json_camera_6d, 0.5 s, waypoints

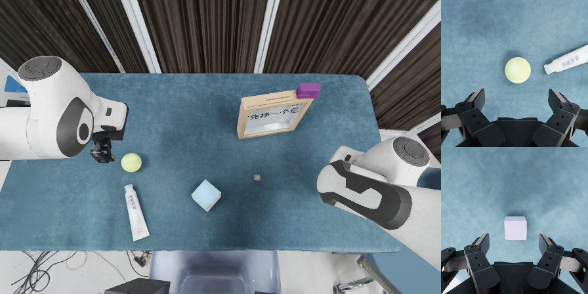R 369 133 766, -1 39 92, 62 -72 31, 68. L -312 -7 708, -1 39 92, -3 92 -39, 85. Camera 835, 1 -39 -92
{"right": {"position": [0.369, 0.133, 0.766], "rotation": [-0.783, -0.576, 0.236, 0.622, -0.721, 0.306], "gripper": 0.068}, "left": {"position": [-0.312, -0.007, 0.708], "rotation": [1.000, 0.030, 0.003, -0.026, 0.919, -0.393], "gripper": 0.085}}

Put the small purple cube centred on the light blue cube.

{"right": {"position": [0.370, 0.139, 0.797], "rotation": [-0.789, -0.568, 0.234, 0.615, -0.725, 0.311], "gripper": 0.068}, "left": {"position": [-0.312, -0.007, 0.708], "rotation": [1.000, 0.030, 0.003, -0.026, 0.919, -0.394], "gripper": 0.085}}
